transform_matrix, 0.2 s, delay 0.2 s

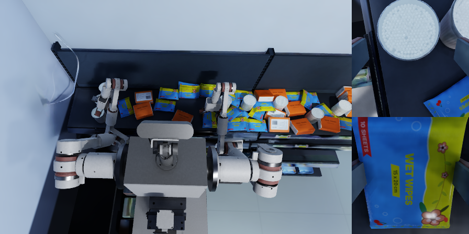R 427 -232 2, 0 0 -100, 2 -100 0, 73. L 393 416 118, 8 42 -91, 98 -18 0, 77. Camera -198 -33 1171, 47 1 -88, 3 -100 0
right matrix: 1.000 0.016 0.000 0.427 0.016 -1.000 0.000 -0.232 0.000 0.000 -1.000 0.002; gripper: 0.073
left matrix: 0.164 0.984 0.076 0.393 0.892 -0.181 0.415 0.416 0.422 -0.001 -0.907 0.118; gripper: 0.077

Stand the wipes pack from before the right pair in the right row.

right matrix: 1.000 0.017 0.001 0.427 0.017 -1.000 0.001 -0.232 0.001 -0.001 -1.000 0.020; gripper: 0.064
left gripper: 0.078
